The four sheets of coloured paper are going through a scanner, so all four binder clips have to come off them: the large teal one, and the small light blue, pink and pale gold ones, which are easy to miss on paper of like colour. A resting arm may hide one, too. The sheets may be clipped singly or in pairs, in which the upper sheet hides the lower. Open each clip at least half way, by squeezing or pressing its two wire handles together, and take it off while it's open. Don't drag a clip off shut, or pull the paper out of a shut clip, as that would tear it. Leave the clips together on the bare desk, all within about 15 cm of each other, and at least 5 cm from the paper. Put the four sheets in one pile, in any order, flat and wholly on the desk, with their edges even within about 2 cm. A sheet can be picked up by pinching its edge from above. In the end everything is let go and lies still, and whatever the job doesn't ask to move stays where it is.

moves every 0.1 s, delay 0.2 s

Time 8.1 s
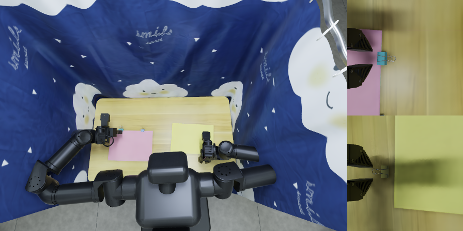C573 R547813264499598479600500495024e623721257 L402806313500598522600500499024e359711234

hold
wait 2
R500507502
R500513505
R501510502500500500472
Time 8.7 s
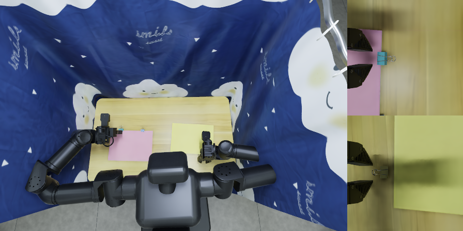C573 R547814265499598479600500495028e623721258 L402806313500598522600500499024e359711234

R501504499500500500472
R501501497499500500480
R501501497499500500490
R501501498500500500490
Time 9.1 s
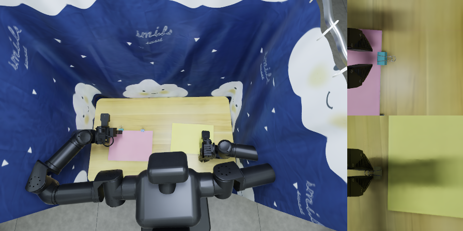C573 R547816266499598480600500495010e622722259 L402806313500598522600500499024e359711234

R501501499500500500490
R501483499
R501466499
R498474505
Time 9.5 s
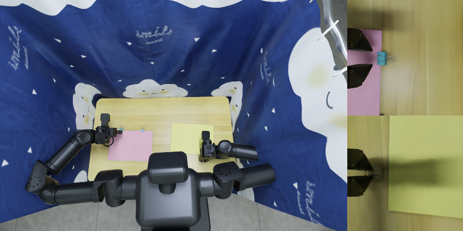C573 R547815265499598479600500495010e623722258 L402806313500598522600500499024e359711234

R498491505
R499499502
R500499502
R500499502
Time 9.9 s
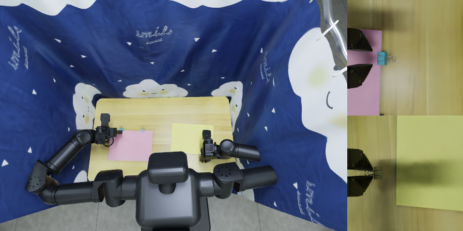C573 R547808265499598479600500495010e623719257 L402806313500598522600500499024e359711234

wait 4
R489500510500503500490
R478499521500505500490
R472499526500506500490
R481499518501504500490
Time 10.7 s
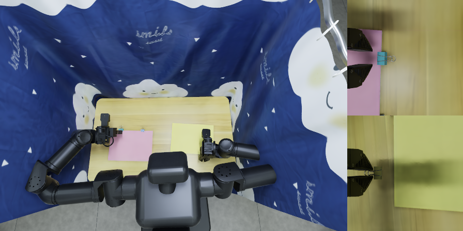C573 R544808268499598479600499492010e622721260 L402806313500598522600500499024e359711234

R482500518501503501490
R477500522500505500490
R473499526500506500490
R481499517500504501490
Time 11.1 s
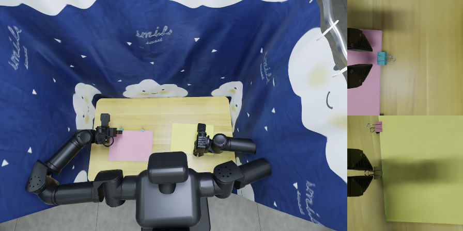C573 R536807276497598479599499485010e617727270 L402806313500598522600500499024e359711234

R482499518501504501490
R477499522500506500490
R473499526500506500490e476503530
R482499517500504500490e484496522
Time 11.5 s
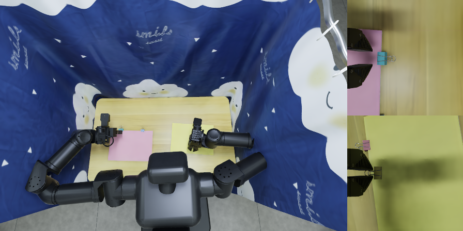C573 R527807285495598479597500478010e611731278 L402806313500598522600500499024e359711234

R483499518501504499490
R477500521500505500490
R473499525500506500490
R482499518500504500490
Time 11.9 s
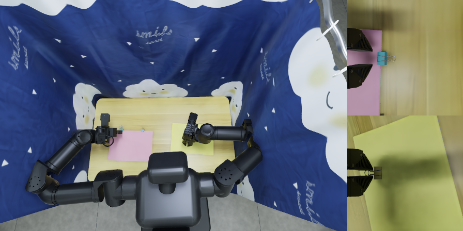C573 R518807293494598480596500470010e603732287 L402806313500598522600500499024e359711234

R481499517500504500490
R477500521500506500490e478497518
R473499525501506501490e475496520
R484499518501504500490
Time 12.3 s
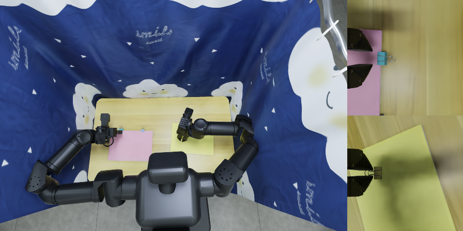C573 R509806301493598480593500463010e595734294 L402806313500598522600500499024e359711234

R483500517500504500490
R477500521499506500490
R472498525500507500490
R482499517500504500490
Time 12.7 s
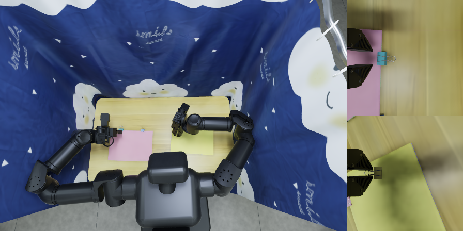C573 R501806309491598481590500457010e587734300 L402806313500598522600500499024e359711234

R482499517500504500490
R477499522500506499490
R472498525500506500490
R482499516500504500490
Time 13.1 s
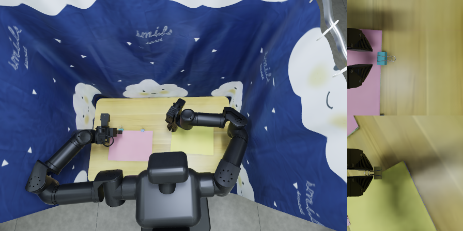C573 R493806318490598482587500450010e578734304 L402806313500598522600500499024e359711234

R482499517500504500490
R477499521500506500490
R473498525500507500490e469506504
R482499516500504500490e478506502
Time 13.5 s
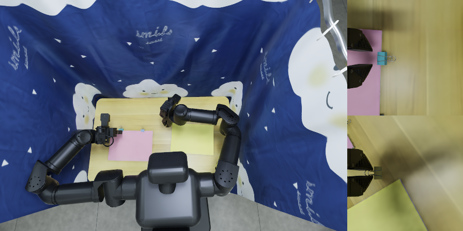C573 R484805326489598483583500444010e568735307 L402806313500598522600500499024e359711234

R481501514500504501490
R477501520500506500490
R472500525500507500490
R481499517500504500490
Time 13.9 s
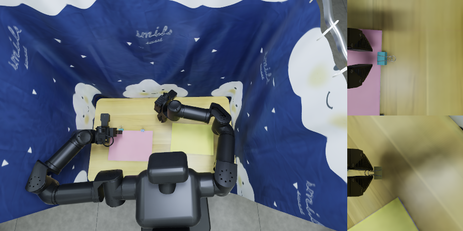C573 R476805334487598484578500438010e558736308 L402806313500598522600500499024e359711234

R487512512500503500490
R486524513500503500490
R491520506e483512494
R498518500e492514494
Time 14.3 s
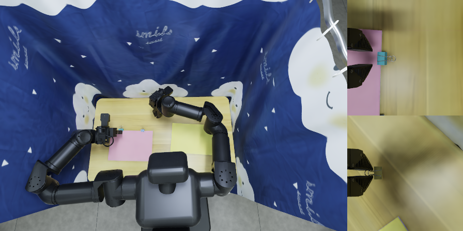C573 R468808342486598485574501433010e548735309 L402806313500598521600500499024e359711234

R499520498
R500515497499501500514
R500506498499500500512
R499502499500500500510
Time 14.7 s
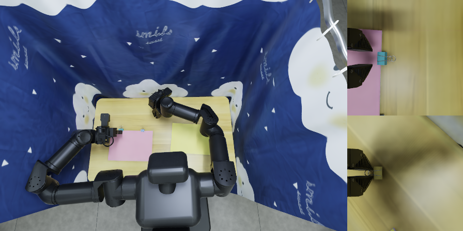C573 R466815343486598485573500432010e544739307 L402806313500598521600500499024e359711234

hold
R499501498
hold
hold
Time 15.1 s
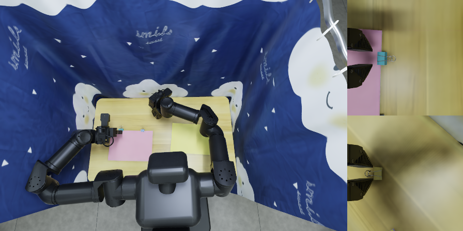C573 R466816343486598485573500432021e544740306 L402806313500598521600500499024e359711234

R500480500
R500460500
R498468504
R499489503
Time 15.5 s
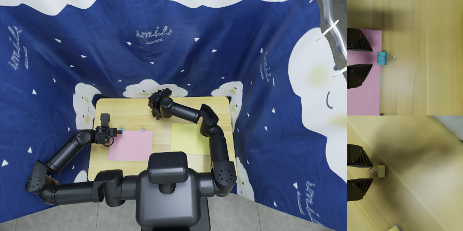C573 R467811341487598484573499432021e544739307 L402806313500598521600500499024e359711234

hold
hold
R509500487499497500500
R517500474499493500500
R521500469500491500500
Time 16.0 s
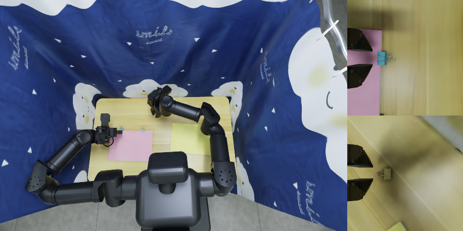C573 R466806341486598485574500433021e546737308 L402806313500598521600500499024e359711234

R513500480500494500500
R513500480500495500500
R517500474500493500500
R520501469500491499500
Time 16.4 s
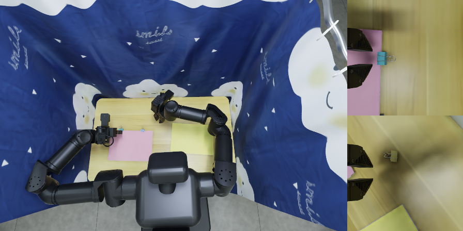C573 R473805332487598483580500440021e556738307 L402806313500598521600500499024e359711234

R513500480500495499500e516495500
R513500480500495500500e517494500
R518498476501493500500
R520499470500491500500
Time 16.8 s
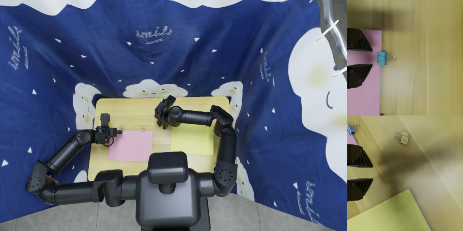C573 R479806321489598482585500448021e564739306 L402806313500598521600500499024e359711234

R513500480500494500500
R514501480500495500500
R517500474500493500500
R520500468499491499500e519492497
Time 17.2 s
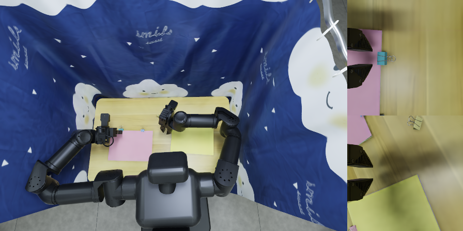C573 R485805312491598482590500457021e571738305 L402806313500598521600500499024e359711234

R513500480500494499500e512490500
R514499482501495500500
R517499475500493500500
R520499469500491500500
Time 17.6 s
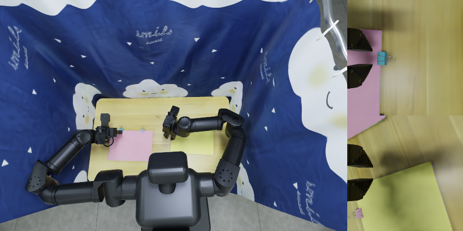C573 R491805301493598480594500466021e577736303 L402806313500598521600500499024e359711234

R513500480500494500500
R513500479499495500500e510491499
R517499474500493500500e513489498
R520499473501492499500
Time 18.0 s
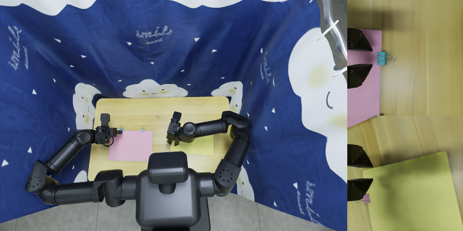C573 R497805291494598480597500475021e583735301 L402806313500598521600500499024e359711234

R513500481500495500500
R511499484500496500500
R511499485500495500500e506490500
R510500484500495499500e504488502
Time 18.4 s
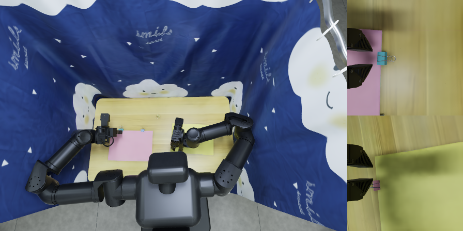C573 R503805282496598480599500484021e587732300 L402806313500598521600500499024e359711234

R509499490501497499500
R506499491500498500500
R505500493500498500500
R504500494
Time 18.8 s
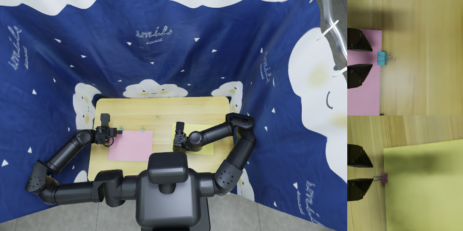C573 R507805277498598479599500489021e589730300 L402806313500598521600500499024e359711234

R504500494500498500500e501490502
R505500494e501488503
R506499496501498500500
R503499497
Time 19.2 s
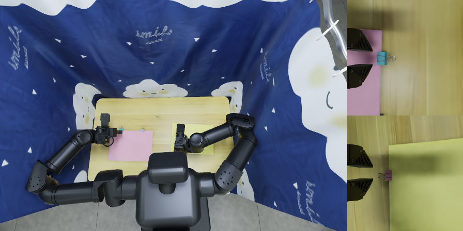C573 R508805274498598479600500492021e590729299 L402806313500598521600500499024e359711234

hold
hold
hold
hold
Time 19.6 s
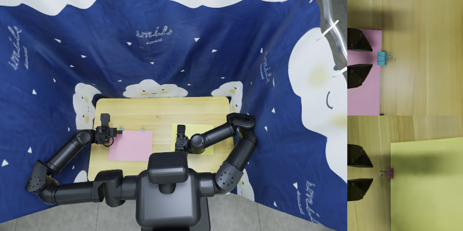C573 R509805273499598479600500493021e590727300 L402806313500598521600500499024e359711234

R501511502500499500485
R501523504500498500485
R503523502499499499489
R502518499
R500515498
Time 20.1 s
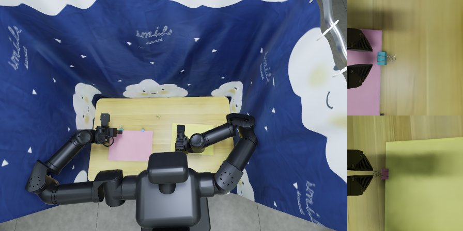C573 R509810274498598480600501495006e590728299 L402806313500598521600500499024e359711234

R500514496
R501510496e495499503
R501507497e496496504
R501503494
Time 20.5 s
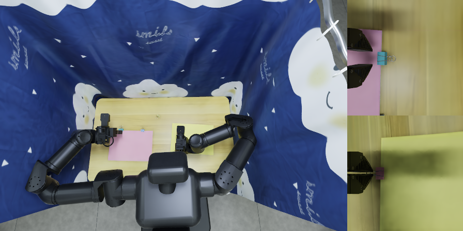C573 R509815273498598479600500495003e589730299 L402806313500598521600500499024e359711234

R501502488
R501502482
R501502480
R502495487
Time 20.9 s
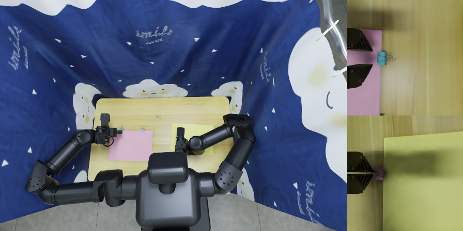C573 R509816271498598480600501495002e588730300 L402806313500598521600500499024e359711234

R502487495e499490504
R500490502500500500526e499490504
R498496504501500500526
R499499501500500500520
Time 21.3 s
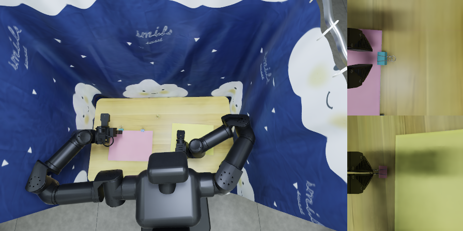C573 R510814267499598479600500495005e587730301 L402806313500598521600500499024e359711234

R500500501500500500508
hold
hold
hold
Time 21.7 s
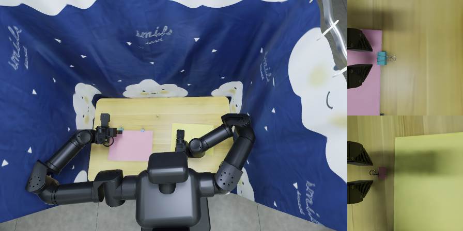C573 R509813267499598479600500495028e587729301 L402806313500598521600500499024e359711234

hold
R500506503
R500513507
R501510504500500500471
R502504500500500500471
R501501498500500500480
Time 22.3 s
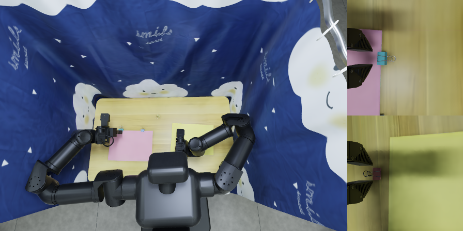C573 R509816269499598479600500495024e587729301 L402806313500598521600500499024e359711234

R501501498500500500491
R501501498499500499491
R501500498499500499491
R500483499
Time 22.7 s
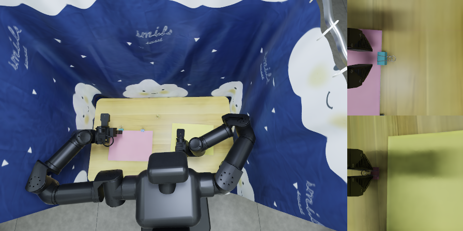C573 R509816269499598480600500495010e587729301 L402806313500598521600500499024e359711234

R500466499
R497474503
R497491504
R500498501
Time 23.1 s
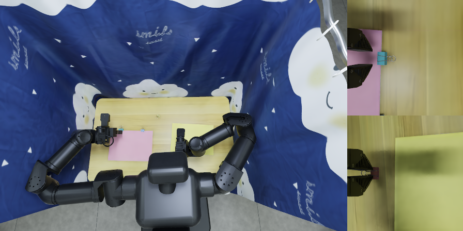C573 R510809268500598478600499495010e588727301 L402806313500598521600500499024e359711234

hold
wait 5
R494500514501500501491
R489499528
R486498536503501501490
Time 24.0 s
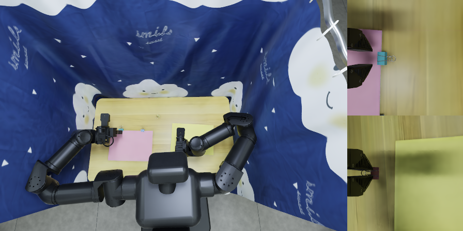C573 R509808269499598479600500495010e588726302 L402806313500598521600500499024e359711234

R485498536503500502490
R486499535502500502491
R486499536503501501491e495503502
R486498535503500501491e493505503
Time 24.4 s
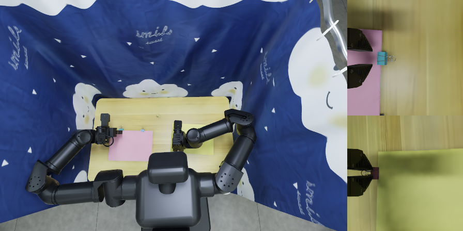C573 R504807282498598481600502495010e586724303 L402806313500598521600500499024e359711234

R485499532
R486499533502500502491
R486499534502500502491
R486498534502500501490
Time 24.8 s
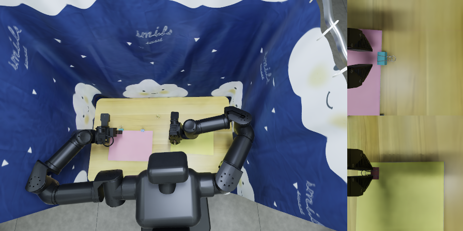C573 R499807296496599484600503495010e583724305 L402806313500598521600500499024e359711234

R486498535502501501491e488505504
R486498534502500502490e488507503
R485500533502500502490
R485499533
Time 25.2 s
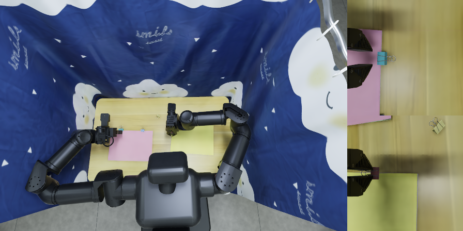C573 R494806310494599487600505496010e578724307 L402806313500598521600500499024e359711234

R486499533502501501490
R486498534503501502490
R487498533e483506503
R486499534502500501491e480508503
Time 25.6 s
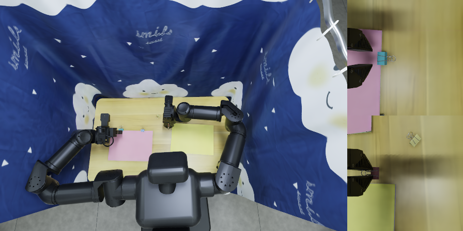C573 R488805324492599490600507495010e572724309 L402806313500598521600500499024e359711234

R485502533502500502491
R486502532
R490514524
R492525516
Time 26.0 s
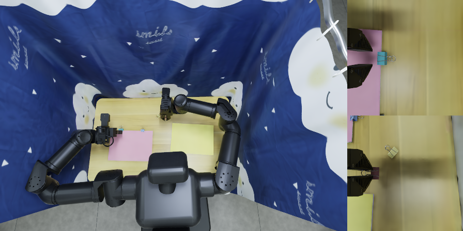C573 R483805338490599493599509496010e564726310 L402806313500598521600500499024e359711234

R498529505e490520496
R501525500e496520495
R498514496500500501514
R498504497500500501512
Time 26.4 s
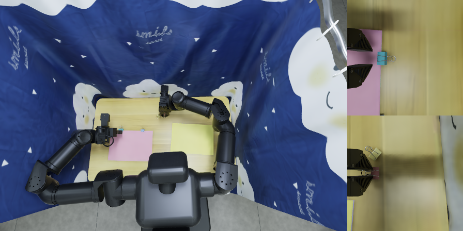C573 R481813344490599494599509496010e558729310 L402806313500598521600500499024e359711234

R499500499500500501510
hold
hold
hold
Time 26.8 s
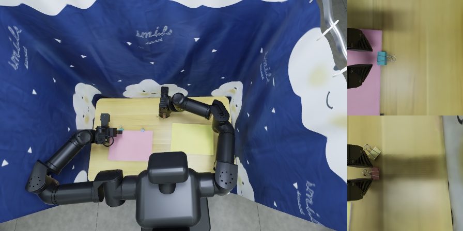C573 R480815343489599494599510496020e558731310 L402806313500598521600500499024e359711234

hold
R500480499
R500460500
R498469504
R499489503
hold
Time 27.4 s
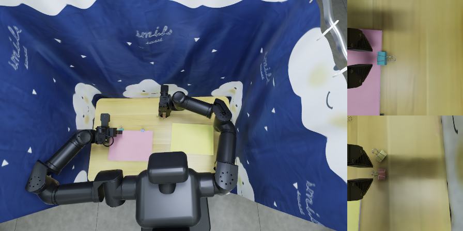C573 R480807343489599493599510496021e560729310 L402806313500598521600500499024e359711234

hold
hold
R515497499500500499518 L500503509500500500487
R530494498500500499518 L501506518500500500487
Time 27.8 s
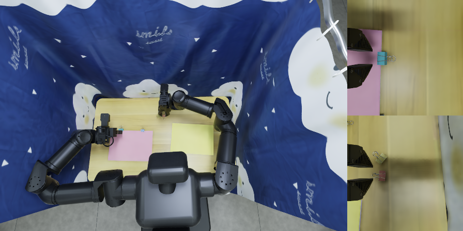C573 R480805343489599494599511496021e561728310 L402806313500598521600500499024e359712235

R535492499500501500513 L502506522500500500491
R534491498500500500522 L500505522501500500491
R534490498500500500519 L501506521501499499493
R534490498500500500514 L500506519
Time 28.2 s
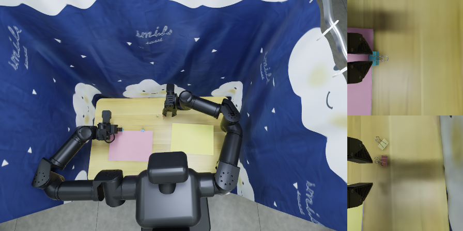C573 R491804342490599493599510496039e570727309 L403808319500598521600501498011e359720239

R534491498500500501523 L500507513
R534491498501500501519 L499508507
R534491499501500500513 L500509503500500500505
R534490498500500500522 L501510501500500500505
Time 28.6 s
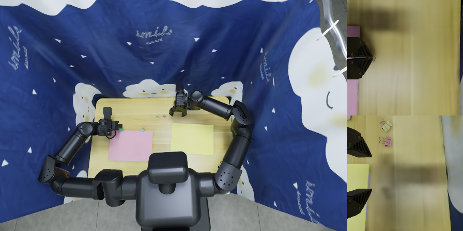C573 R506800341490599493599510496064e583725305 L403811325500598522600500499001e361726244

R535490498500500500518 L501509501500500500505
R534490499501500500514 L501509501
R534491499501500500523 L501507501
R534491498500500500518 L501506500
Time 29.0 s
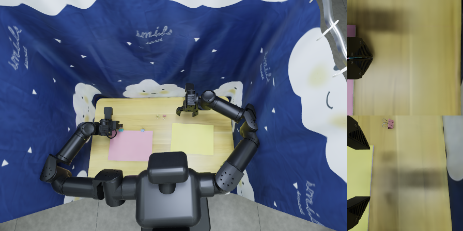C573 R520797339490599493599510496087e593722299 L402814326500598522600501499001e361728244

R534491499500501500514 L500504500
R519493500501501500506 L500503506
R505497501 L501503511
L500502516
